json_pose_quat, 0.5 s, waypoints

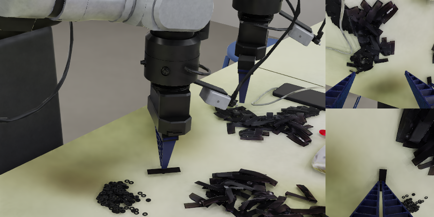R 300 57 20, 1 1 -100, 82 -57 0, 7. L 314 276 94, 0 0 -100, 49 -87 0, 103. Camera 829 -537 525, -60 66 -45, 74 67 0
{"right": {"position": [0.300, 0.057, 0.020], "rotation": [0.001, -0.886, -0.463, -0.004], "gripper": 0.007}, "left": {"position": [0.314, 0.276, 0.094], "rotation": [0.001, -0.967, -0.254, 0.000], "gripper": 0.103}}

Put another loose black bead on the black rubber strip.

{"right": {"position": [0.301, 0.053, 0.019], "rotation": [-0.001, -0.887, -0.461, -0.004], "gripper": 0.005}}
